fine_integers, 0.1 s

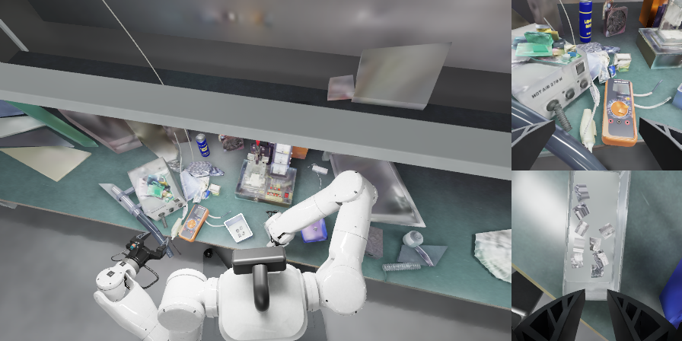R 236 -113 76, 5 -9 -99, 50 -86 10, 21. L 258 421 212, 76 -29 -58, -35 -94 1, 90. Camera -42 0 1273, 49 -1 -87, -6 -100 -2
23579,-11256,7611,29378,7993,397,2085,25794,42086,21215,26139,-4618,13409,8980

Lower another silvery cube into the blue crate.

24331,-11149,5318,29363,8033,366,2080,25794,42086,21215,26139,-4618,13409,8980
